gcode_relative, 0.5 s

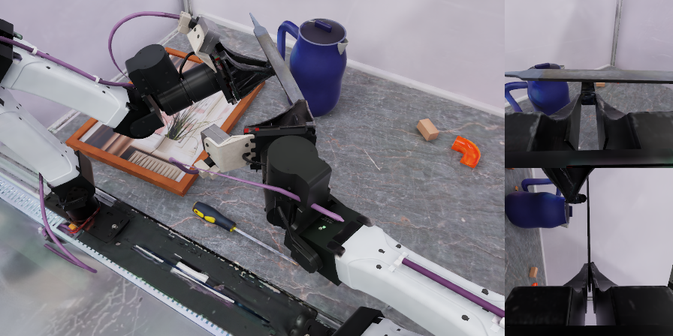R 220 -64 299, 84 54 0, -1 1 100, 4. L 318 47 271, 75 -60 28, -63 -78 0, 19. Camera -205 -227 716, 54 31 -78, 50 -87 0

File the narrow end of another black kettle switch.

T1 G91 G1 X-0.3 Y1.0 Z1.0 A0.1 B-0.1 C0.3 S0.0
T2 G91 G1 X0.3 Y-0.2 Z-1.0 A0.0 B0.0 C0.0 S0.0
